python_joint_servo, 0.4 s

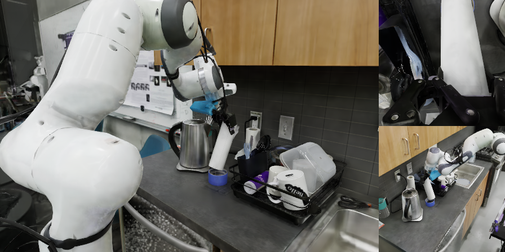R joints 20 30 3 -93 -22 140 48, 712 259 230, 36 -9 -93, 20 98 -2, 60. Camera -99 -395 520, 65 72 -25, 74 -67 -1
arm.servo_j([0.356, 0.517, 0.050, -1.629, -0.384, 2.437, 0.842])
arm.gripper.move(0.060)

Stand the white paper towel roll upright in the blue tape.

arm.servo_j([0.407, 0.514, -0.016, -1.731, -0.524, 2.623, 1.007])
arm.gripper.move(0.020)
